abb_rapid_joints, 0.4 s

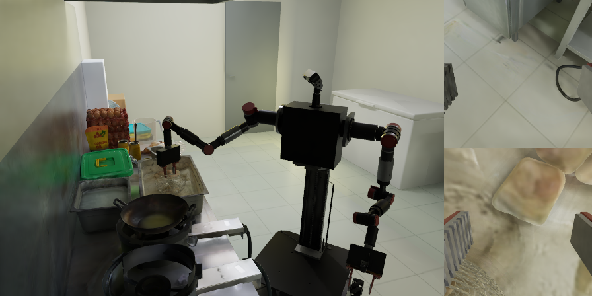R joints 148 -55 -53 -64 -18 126 42, 416 -700 100, 0 0 -100, -99 17 1, 57. L joints -80 -89 104 -102 17 45 -21, 554 391 -92, 75 1 -66, 1 -100 0, 70. Torso joints 573. Base. Head -56 41. Camera 1765 479 901, -80 -49 -34, -52 85 0
T_ROB_R: MoveAbsJ [147.6,-55.0,-53.5,-63.5,-18.3,125.5,41.7], vmax, fine, tool0;
T_ROB_R: g_MoveTo 56.6;
T_ROB_L: MoveAbsJ [-79.6,-88.7,104.0,-101.5,17.0,44.6,-21.4], vmax, fine, tool0;
T_ROB_L: g_MoveTo 70.0;
Set_torso [573.1];
Set_base [0.0,0.0,0.0];
Set_head [-56.4,40.9];

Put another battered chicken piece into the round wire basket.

T_ROB_R: MoveAbsJ [145.6,-55.4,-50.8,-63.0,-18.9,122.6,45.7], vmax, fine, tool0;
T_ROB_R: g_MoveTo 57.1;
